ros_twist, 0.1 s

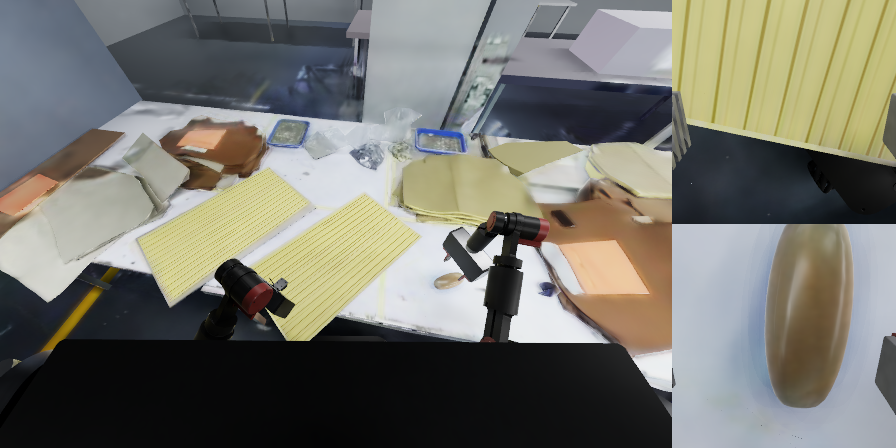R 423 -402 95, 6 -13 -99, -93 -36 0, 69. L 303 173 116, 11 -9 -99, -58 -81 1, 68. Base. Camera 109 2 786, 59 0 -81, 1 -100 0

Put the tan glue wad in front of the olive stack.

right_twist: {linear: {x: -0.009, y: -0.012, z: -0.004}, angular: {x: -0.02, y: 0.01, z: -0.03}}
right_gripper: {position: 0.070}
left_twist: {linear: {x: 0.011, y: 0.018, z: 0.003}, angular: {x: -0.01, y: -0.06, z: 0.06}}
left_gripper: {position: 0.068}
cmd_vel: {linear: {x: 0.000, y: 0.000}, angular: {z: 0.00}}
